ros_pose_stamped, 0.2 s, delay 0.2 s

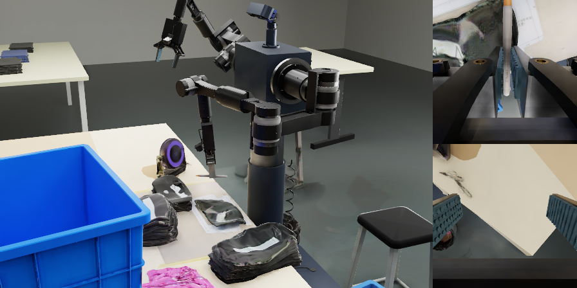R 298 -489 426, 29 -2 -96, 64 -74 21, 84. L 282 114 125, -9 4 -100, -28 -96 -2, 8. Camera 851 1742 872, -32 -88 -34, -94 34 0
right_pose: {position: {x: 0.2980, y: -0.4894, z: 0.4260}, orientation: {x: 0.923, y: 0.356, z: 0.134, w: 0.063}}
right_gripper: {position: 0.0839}
left_pose: {position: {x: 0.2824, y: 0.1140, z: 0.1249}, orientation: {x: -0.989, y: 0.139, z: 0.047, w: 0.015}}
left_gripper: {position: 0.0075}

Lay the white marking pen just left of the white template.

right_pose: {position: {x: 0.2980, y: -0.4894, z: 0.4260}, orientation: {x: 0.923, y: 0.356, z: 0.133, w: 0.064}}
left_pose: {position: {x: 0.2695, y: 0.1694, z: 0.1598}, orientation: {x: -0.982, y: 0.186, z: 0.035, w: 0.020}}
left_gripper: {position: 0.0000}
